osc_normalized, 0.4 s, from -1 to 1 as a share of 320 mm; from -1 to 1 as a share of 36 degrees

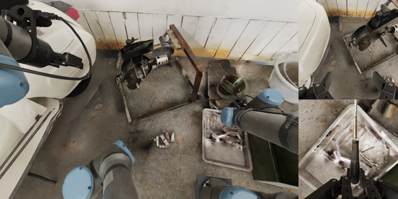R 379 -448 162, -2 -1 -100, 63 -78 -1, 21. L 372 340 617, 49 2 -87, 0 -100 -2, 88. Camera 73 0 939, 49 10 -87, 11 -99 -5

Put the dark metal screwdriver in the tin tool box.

[-0.175, -0.375, 0.128, 0.015, -0.016, -0.446, 1.00, 0.000, 0.000, 0.000, 0.000, 0.000, 0.000, -1.00]
